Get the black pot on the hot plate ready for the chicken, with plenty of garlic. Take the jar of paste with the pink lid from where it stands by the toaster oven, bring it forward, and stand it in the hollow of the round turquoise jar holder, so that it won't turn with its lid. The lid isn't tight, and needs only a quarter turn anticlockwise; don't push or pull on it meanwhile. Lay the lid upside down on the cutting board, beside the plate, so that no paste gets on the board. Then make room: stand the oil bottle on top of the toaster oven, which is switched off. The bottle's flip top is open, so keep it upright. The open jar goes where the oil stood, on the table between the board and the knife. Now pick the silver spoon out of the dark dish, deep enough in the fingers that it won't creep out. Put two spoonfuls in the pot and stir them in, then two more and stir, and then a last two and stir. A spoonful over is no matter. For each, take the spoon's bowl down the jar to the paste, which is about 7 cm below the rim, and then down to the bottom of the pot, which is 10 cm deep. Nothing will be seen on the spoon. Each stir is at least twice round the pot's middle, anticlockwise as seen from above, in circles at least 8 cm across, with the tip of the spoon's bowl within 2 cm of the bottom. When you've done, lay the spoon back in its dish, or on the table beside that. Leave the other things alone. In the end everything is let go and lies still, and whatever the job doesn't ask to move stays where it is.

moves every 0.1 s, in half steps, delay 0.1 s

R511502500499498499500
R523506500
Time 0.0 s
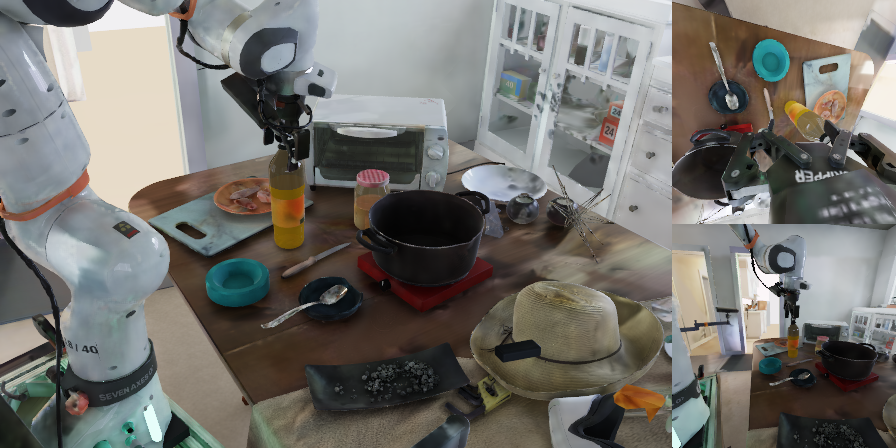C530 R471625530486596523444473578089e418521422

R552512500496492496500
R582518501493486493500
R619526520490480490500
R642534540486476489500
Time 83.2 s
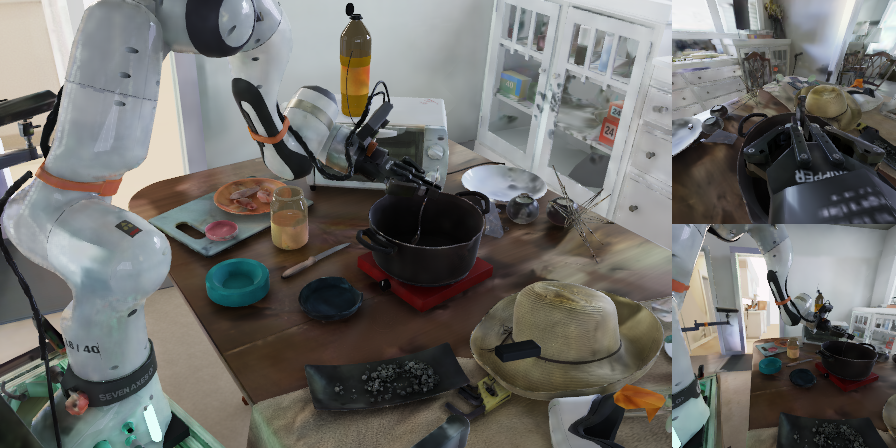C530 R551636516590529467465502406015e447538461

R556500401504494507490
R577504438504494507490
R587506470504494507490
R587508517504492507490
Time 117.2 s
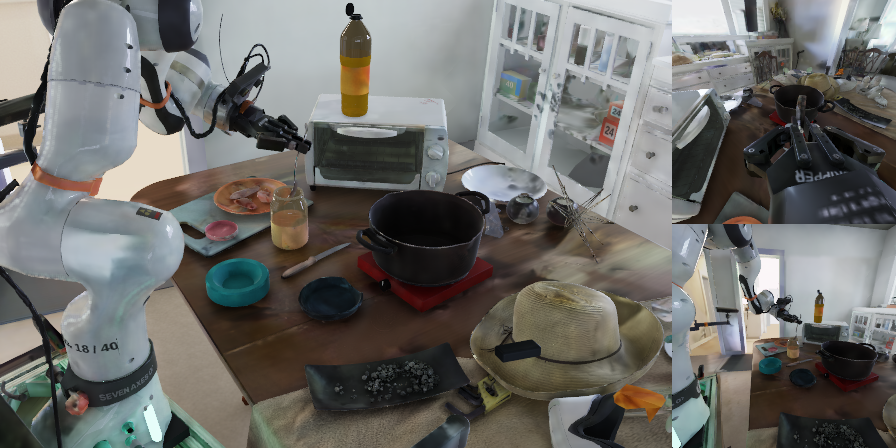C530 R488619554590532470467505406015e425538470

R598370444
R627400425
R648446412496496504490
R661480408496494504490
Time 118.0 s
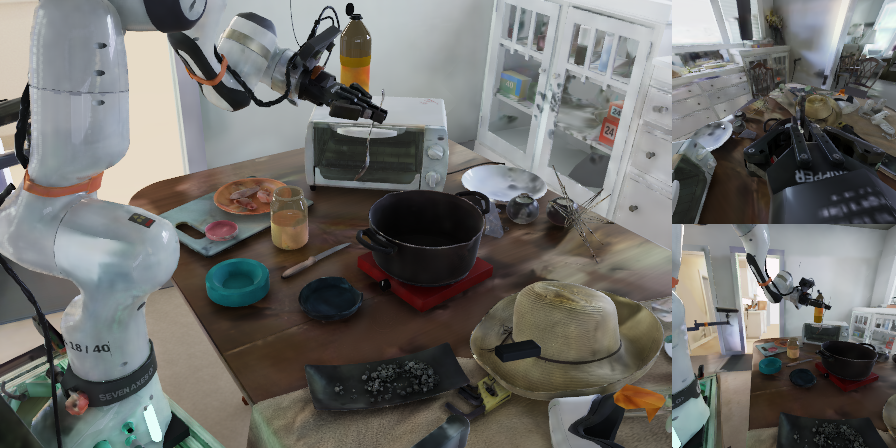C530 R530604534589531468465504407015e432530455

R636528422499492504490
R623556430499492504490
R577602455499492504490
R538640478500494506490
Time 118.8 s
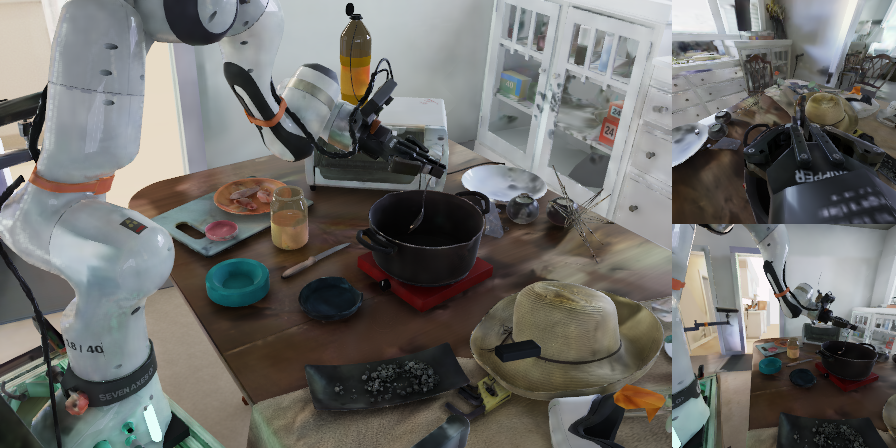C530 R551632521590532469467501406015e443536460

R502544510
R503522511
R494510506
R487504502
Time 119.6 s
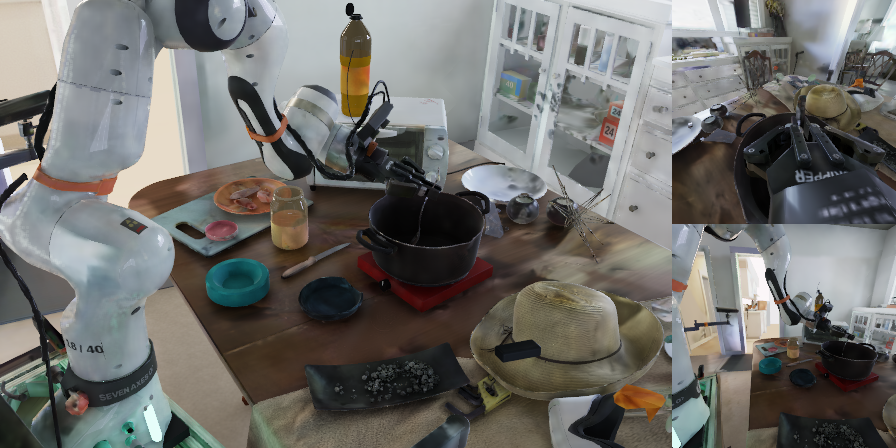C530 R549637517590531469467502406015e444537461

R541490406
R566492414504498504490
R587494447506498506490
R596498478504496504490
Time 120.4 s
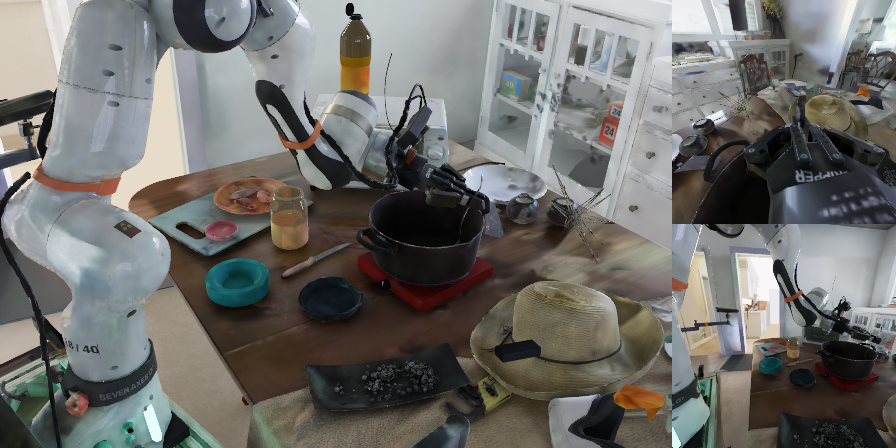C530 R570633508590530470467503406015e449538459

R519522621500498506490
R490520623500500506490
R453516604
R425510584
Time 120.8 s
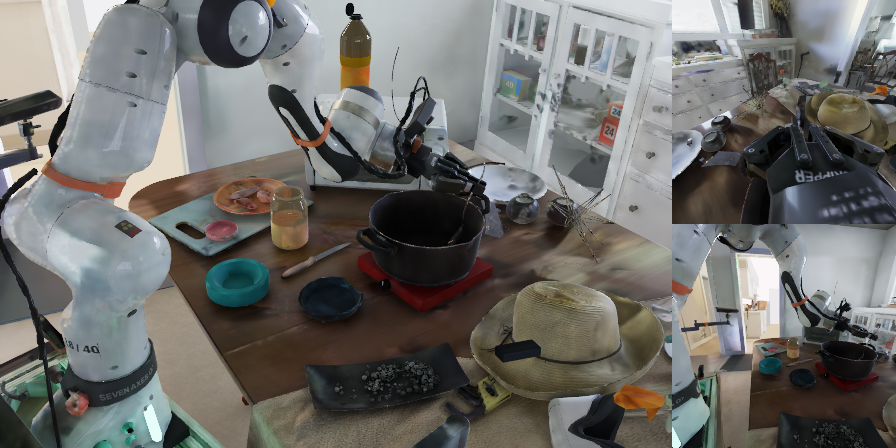C530 R569636527591531472469504405015e451544467

R405506544
R396502513
R398502468
R398498430
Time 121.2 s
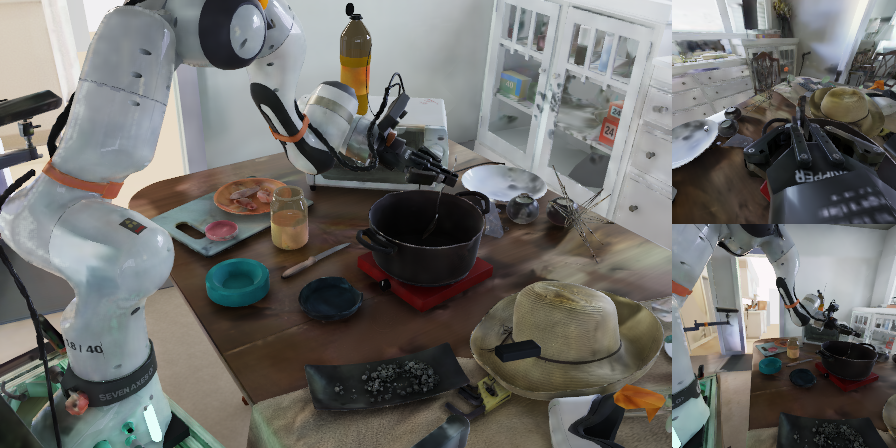C530 R558637533591531472469503405015e448544469

R416494394501504504490
R434488373
R469484365
R497482364
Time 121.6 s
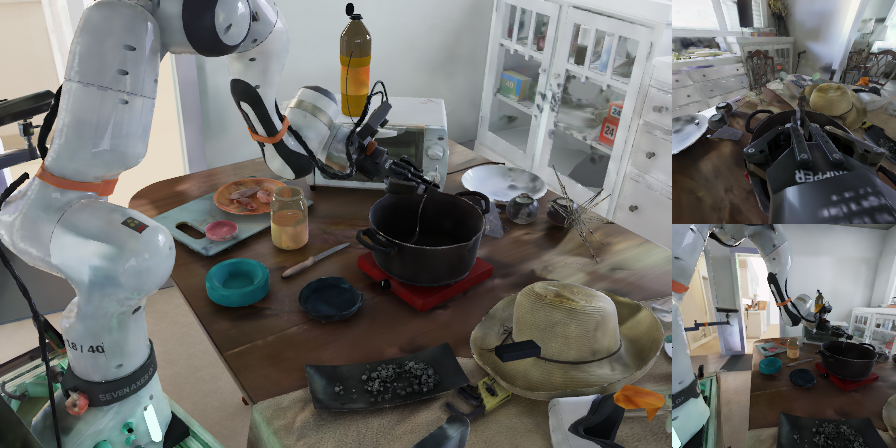C530 R549638521590531469467502406015e444539464

R536486382
R562492401504496504490
R582496440506496506490
R593500473506496506490
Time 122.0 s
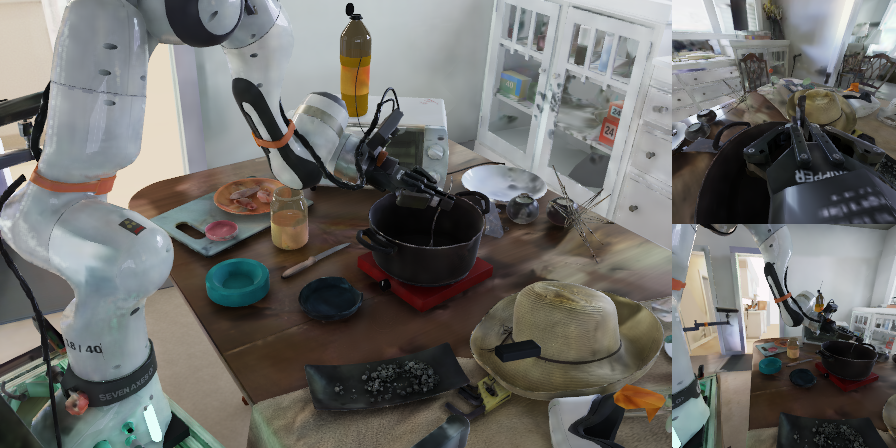C530 R560636504590530468466502406015e445535457

R592500519504496504490
R593502556501496504490
R577510593500496506490
R560516613500496506490
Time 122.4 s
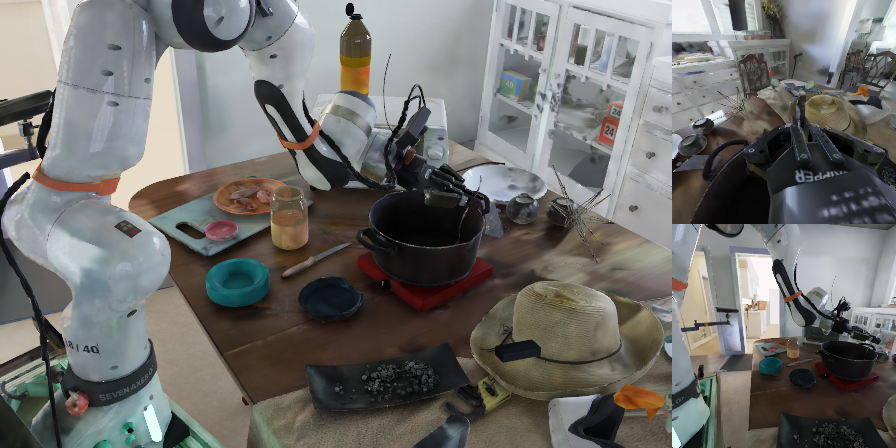C530 R570633508590530470467503406015e449538459

R525522621500498506490
R495522623500500506490
R458518607
R431510589
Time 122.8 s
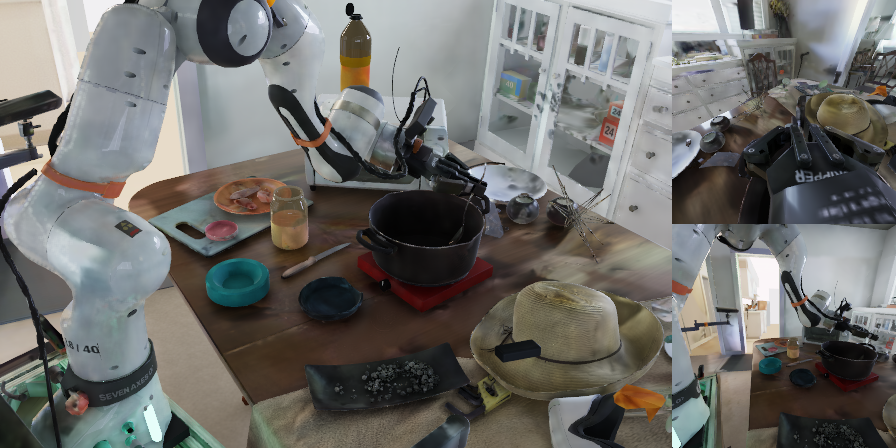C530 R571635525591531472469504405015e451544466

R409506551
R396502519
R396502475
R396500438500504506490
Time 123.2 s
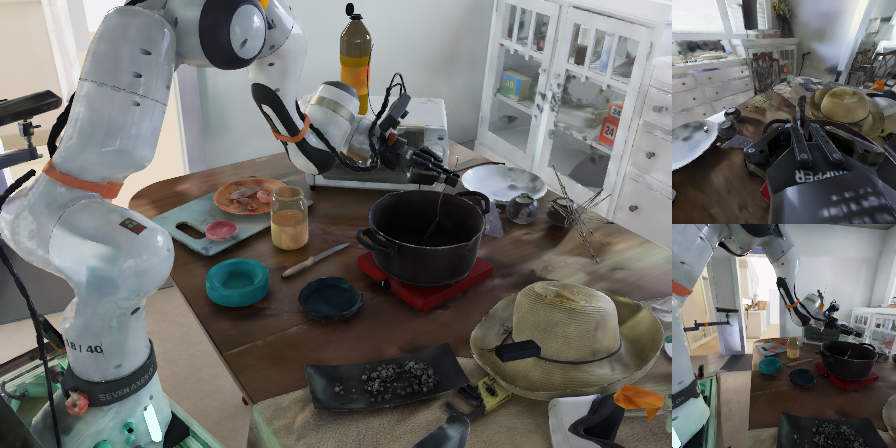C530 R558637533591530472469503405015e448544469

R413494400501504504490
R430488377501504504490
R463484365
R490482363
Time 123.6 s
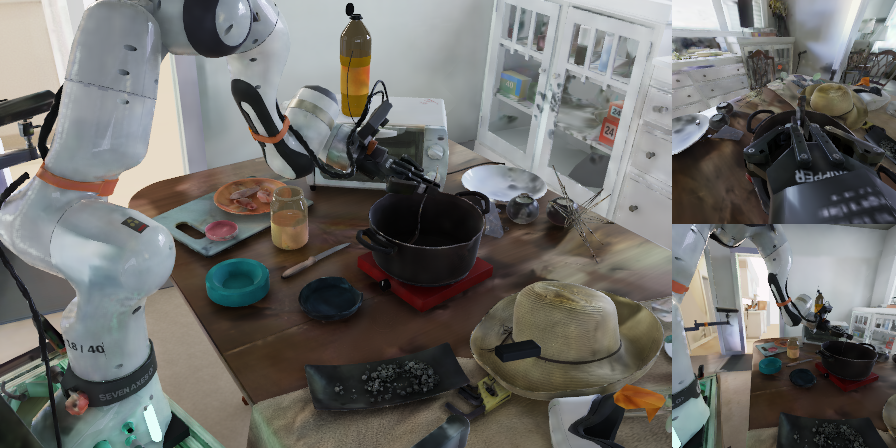C530 R549638522590531469467502405015e444539464

R530484376
R556492396504496504490
R579496435506496506490
R591500466506496506490
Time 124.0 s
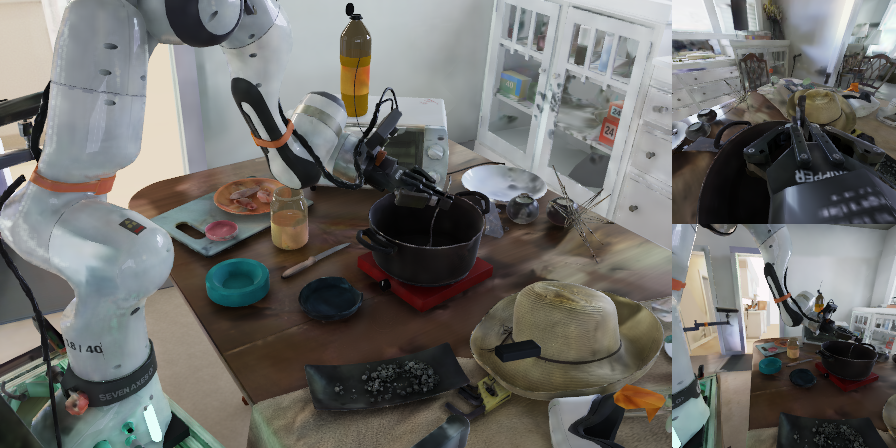C530 R557636506590530468466501406015e445535458

R585500504506496506490
R583502535504496504490
R566508547501496504490
R550512546
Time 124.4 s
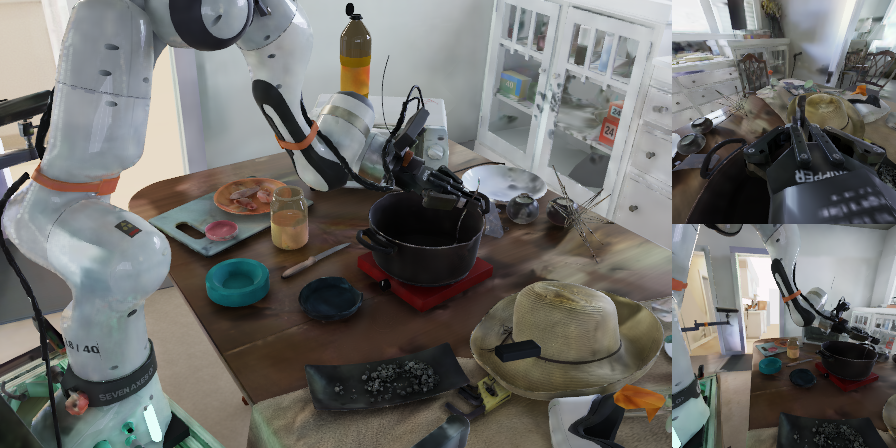C530 R569634506590530470467504406015e449537458

R532516533499496504490
R520516519500498506490
R513512512499498507490
R509510508500498508490
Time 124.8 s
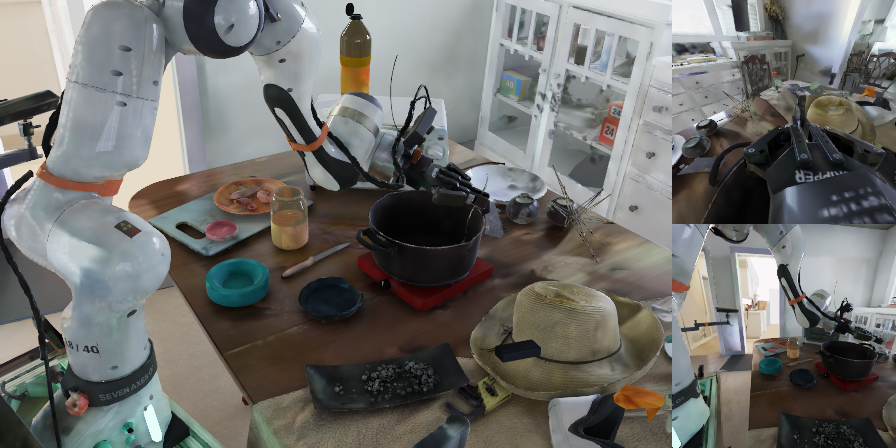C530 R571635509591530470467503405015e451539460

R507508504502498507490
R506508503502500507490
R504508501502500507490
R501506501
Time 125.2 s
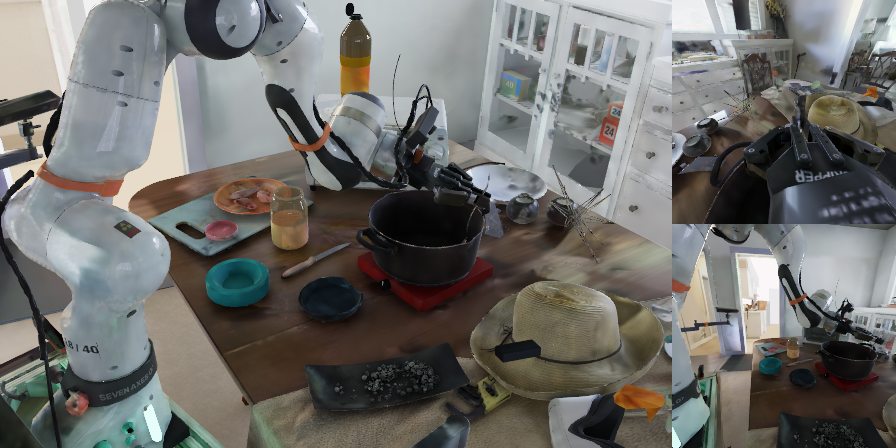C530 R572635509590532470468503405015e451540460

R500504503
R497504503
R497502503
hold
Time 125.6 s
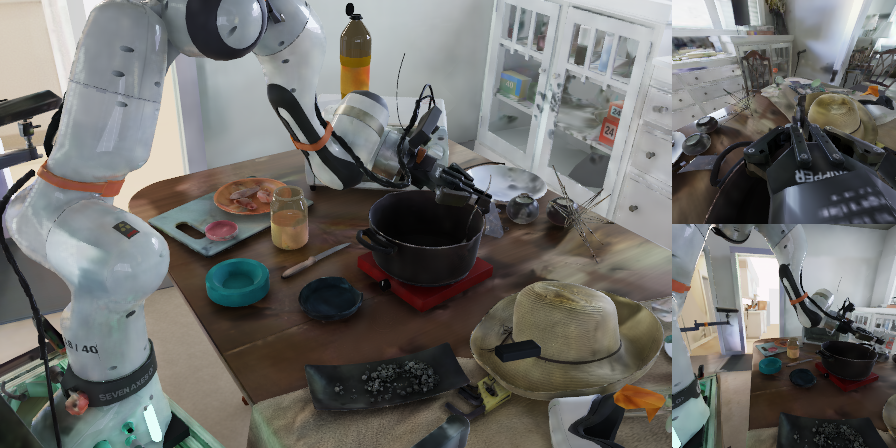C530 R572636510590533471468503405015e452540460

hold
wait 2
R500488497
R500478497
R499450499
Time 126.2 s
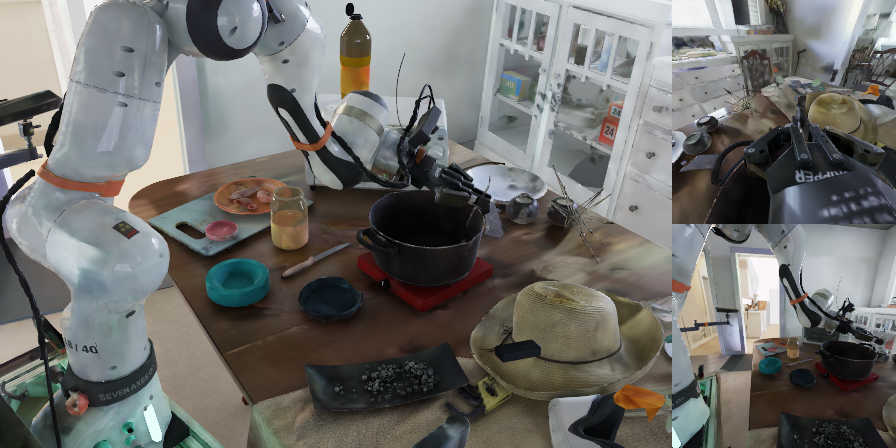C530 R573636510590533471468503405015e451539459

R497426497
R496382496
R491350492
R473326482506506500490
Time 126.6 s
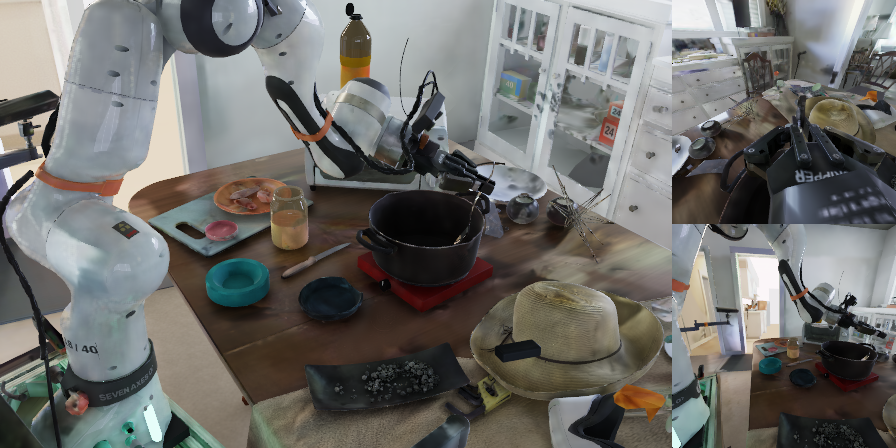C530 R574624511590533471468503405015e449536456

R453316474510512504490
R407374458523528508490
R367434445533542512490
R333496434540554516490
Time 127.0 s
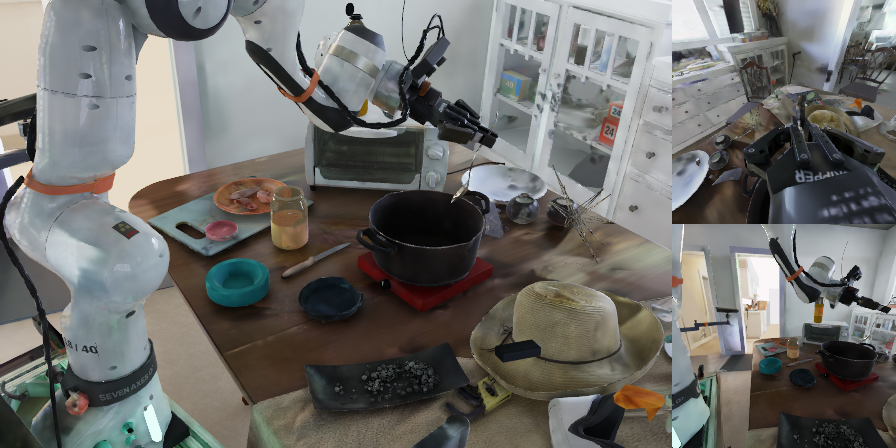C530 R564602508583543464455513412015e440529447

R313532426543560519490
R307542420547564517490
R306540416548566516490
R309538413551566516490
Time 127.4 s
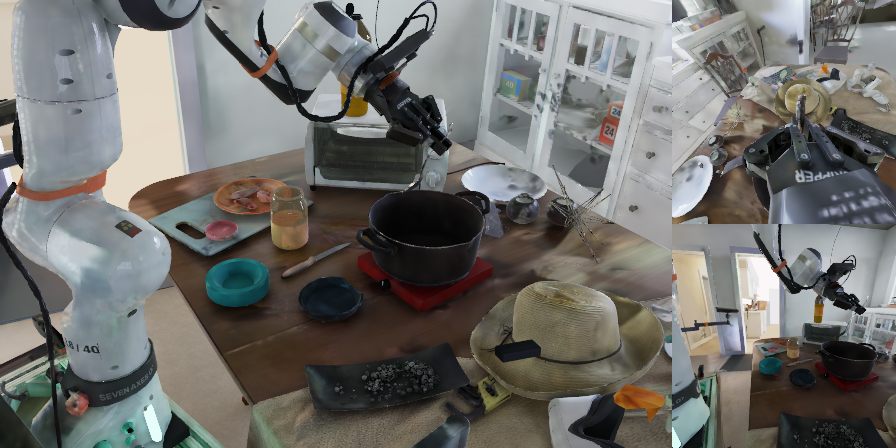C530 R542609502566560454431523431015e434525440

R309536410551568516490
R316546412551568516490
R320556413551568516490
R331576416551570516490
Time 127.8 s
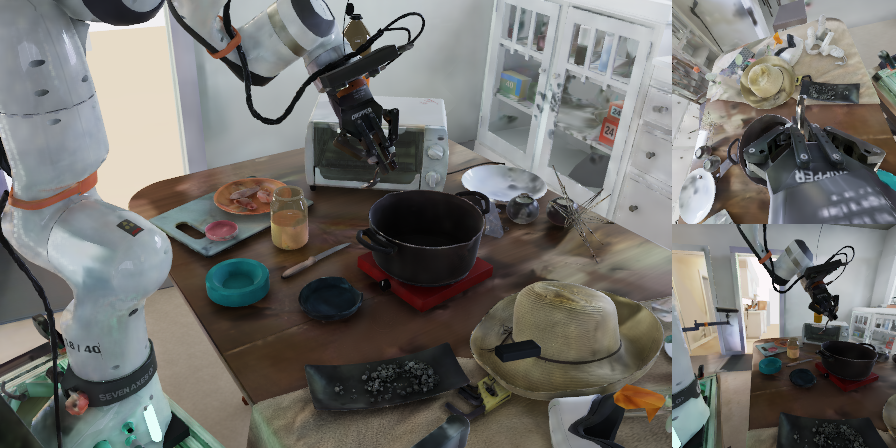C530 R514617493539581456409528470015e425522429

R341594420551570516490
R359616428554568516490
R373634433554568516490
R386644437554568516490
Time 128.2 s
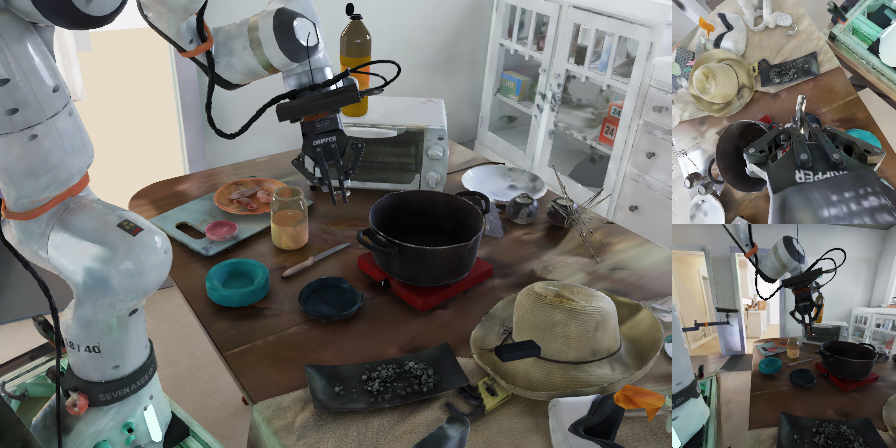C530 R497631487520592467403522504015e420521420

R396650441554566516490
R407648444548560516490
R414644448544556515490
R434642450536546512490
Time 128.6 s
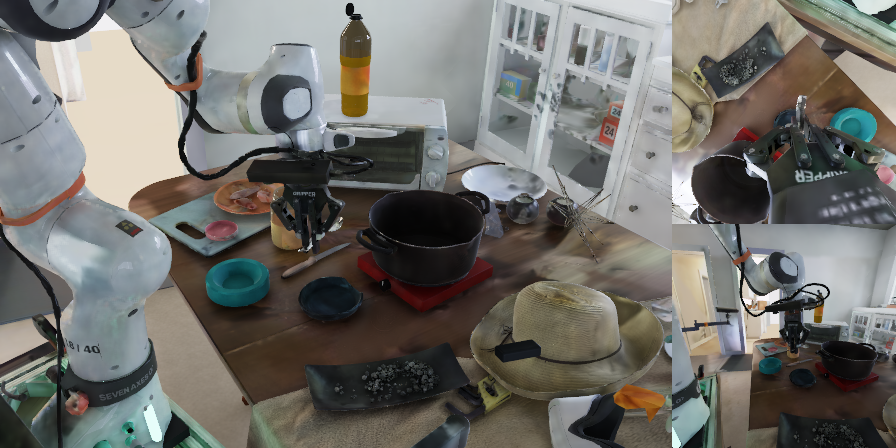C530 R486653481504599488407509537015e420521415

R450640454527536509490
R472634457516524507490
R488630461506514506490
R494614469499506504490
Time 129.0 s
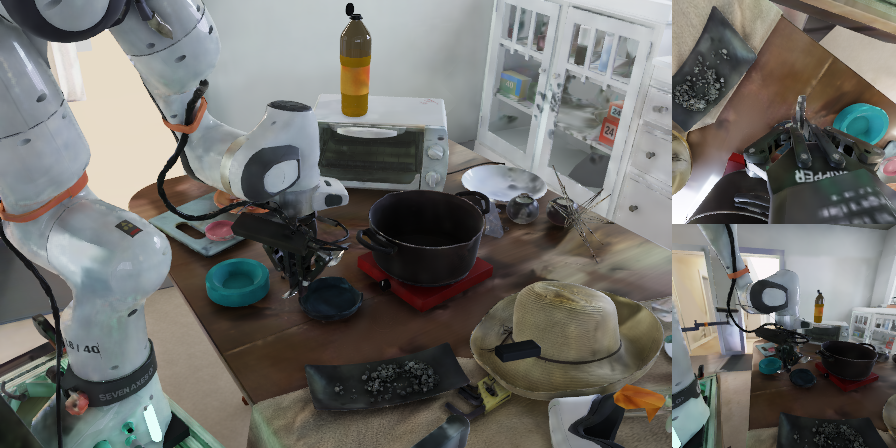C530 R483672476500600501414500551015e426522421

R493600479
R488578486
R490560490
R493538493
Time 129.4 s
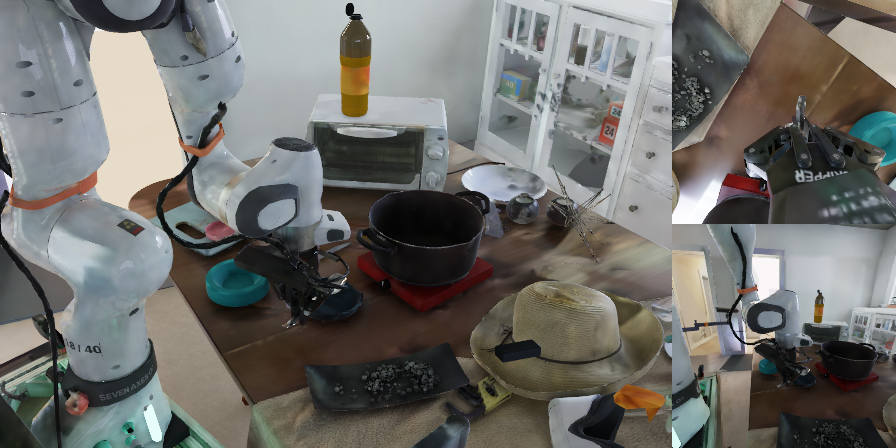C530 R482683474500600500415500552015e433523432

R494524494
R491514495
R489510495
R486508495
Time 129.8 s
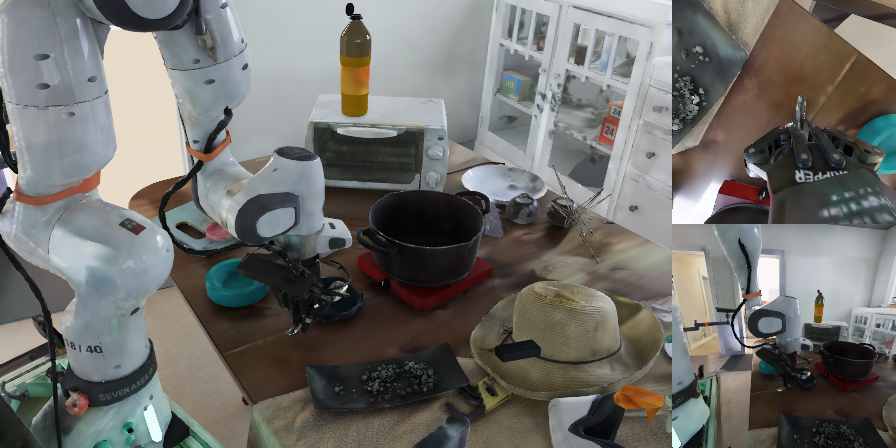C530 R483685474500600499415500552015e435524436

R486506495
R486506495
R486506495
R487506493
R490506493
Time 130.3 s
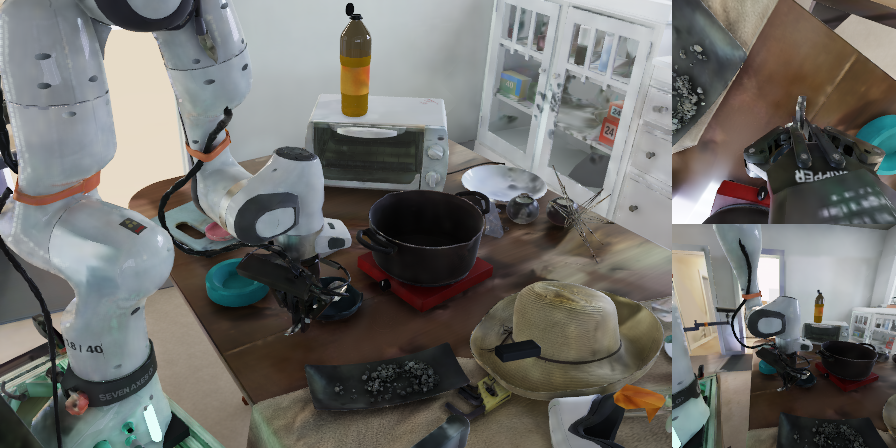C530 R482685474499600499414500551015e435524436

R493504493
R494500494
R497498497
hold
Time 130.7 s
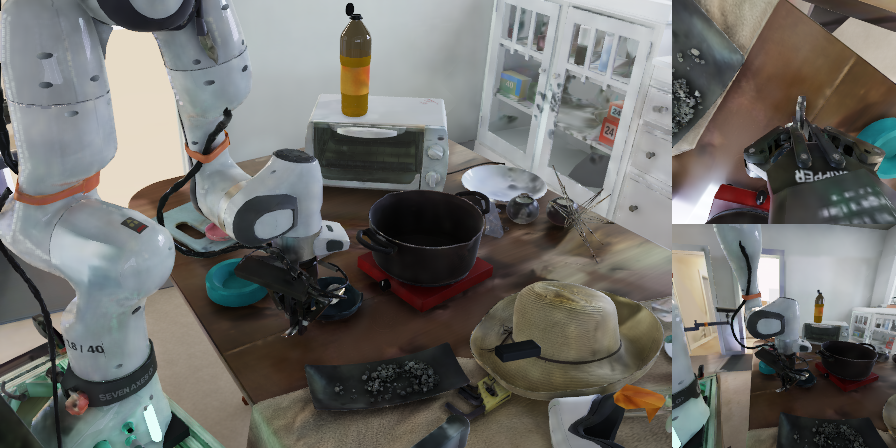C530 R482686474499600498414500552015e436524437

hold
hold
hold
hold
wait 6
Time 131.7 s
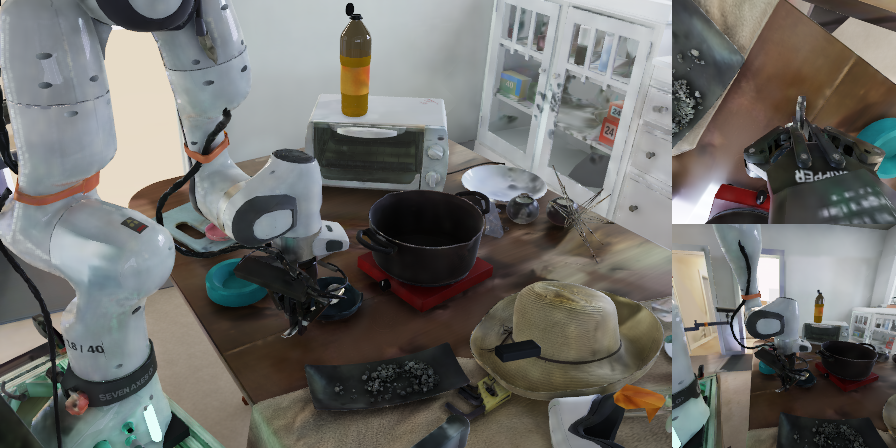C530 R482685474499600499414500552015e435524436

hold
hold
hold
hold
R500502497500500500540
